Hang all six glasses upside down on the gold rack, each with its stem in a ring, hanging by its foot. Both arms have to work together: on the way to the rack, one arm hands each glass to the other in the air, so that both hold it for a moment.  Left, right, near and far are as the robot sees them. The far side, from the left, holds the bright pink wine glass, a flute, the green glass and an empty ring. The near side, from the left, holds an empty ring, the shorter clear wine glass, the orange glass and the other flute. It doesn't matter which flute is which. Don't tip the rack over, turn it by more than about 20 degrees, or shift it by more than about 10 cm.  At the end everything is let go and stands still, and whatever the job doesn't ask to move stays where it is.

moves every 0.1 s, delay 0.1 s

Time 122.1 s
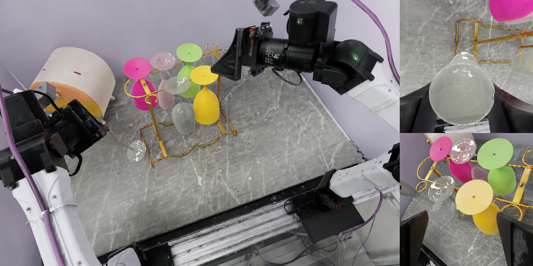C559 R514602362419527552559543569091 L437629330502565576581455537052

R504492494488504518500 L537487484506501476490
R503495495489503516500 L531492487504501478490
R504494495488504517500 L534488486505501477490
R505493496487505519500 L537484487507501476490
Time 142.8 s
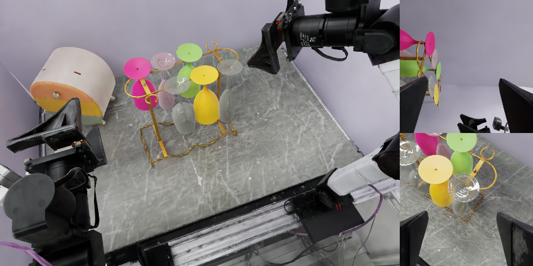C559 R534595365427545552556495583091 L444593317468501595500400501091

R510509499497504494500
R507510499497503495500
R505510500497502496500
R505509500498502496500
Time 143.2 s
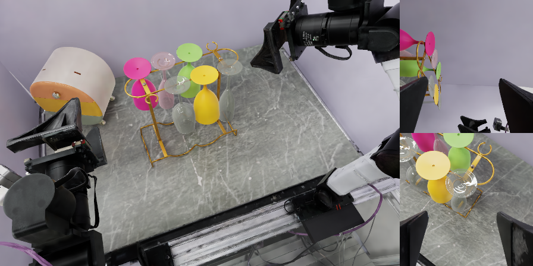C559 R535595365429547552557495582091 L444593317468501595500400501091

R504508500498502496500
R504507501498502497500
R502505501499501498500
R501503501
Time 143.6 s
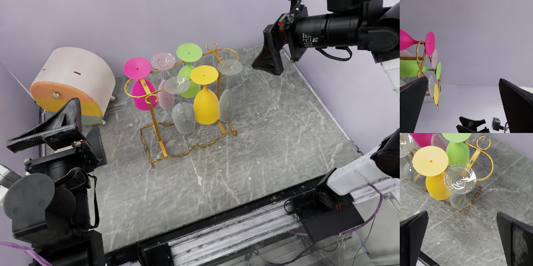C559 R536596365431550552558495581091 L444593317468501595500400501091

hold
hold
hold
hold
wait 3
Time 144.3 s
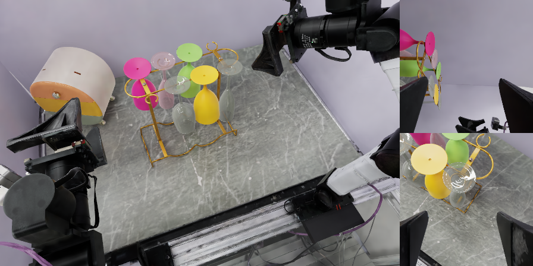C559 R536597365431551552558495581091 L444593317468501595500400501091

R500498500
R500497500
R500497500
R500497500
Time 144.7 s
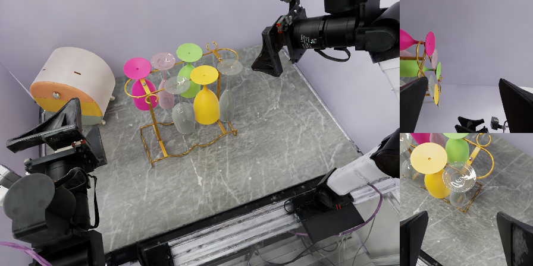C559 R536598365431551552558495581091 L444593317468501595500400501091

R500497500
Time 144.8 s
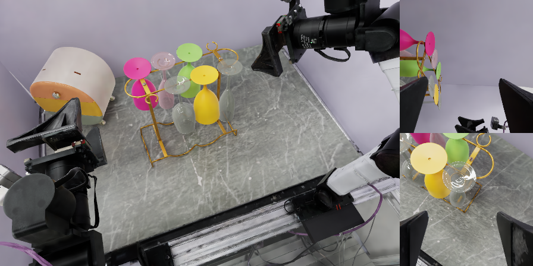C559 R536597365431551552558495581091 L444593317468501595500400501091

done
